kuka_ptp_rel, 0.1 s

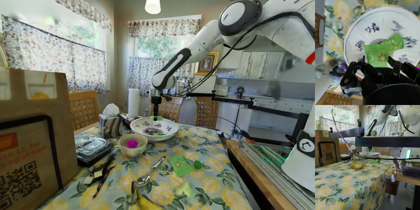R joints -44 48 10 -89 -12 136 -39, 565 -406 103, -1 -1 -100, -18 98 0, 83. Camera 439 352 370, 15 -97 -21, -98 -17 8

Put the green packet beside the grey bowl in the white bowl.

PTP_REL {A1 -0.02, A2 -0.03, A3 0.00, A4 -0.08, A5 -0.03, A6 0.06, A7 -0.04}
GRIP(69.9)
